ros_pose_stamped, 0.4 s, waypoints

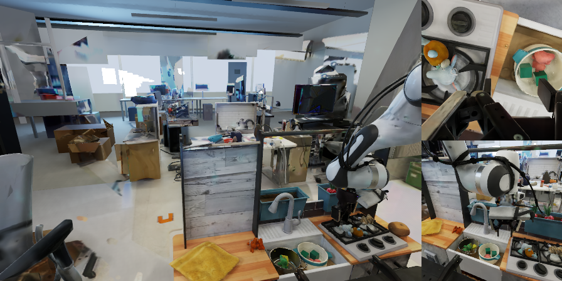R 586 -196 133, 0 -1 -100, -34 94 -1, 58. Camera -41 463 711, 95 -13 -28, -14 -99 0
pose: {position: {x: 0.5864, y: -0.1955, z: 0.1326}, orientation: {x: -0.171, y: 0.985, z: -0.006, w: 0.001}}
gripper: {position: 0.0585}

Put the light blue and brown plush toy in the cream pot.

pose: {position: {x: 0.6074, y: -0.3025, z: 0.1370}, orientation: {x: -0.310, y: 0.951, z: -0.001, w: 0.000}}
gripper: {position: 0.0578}
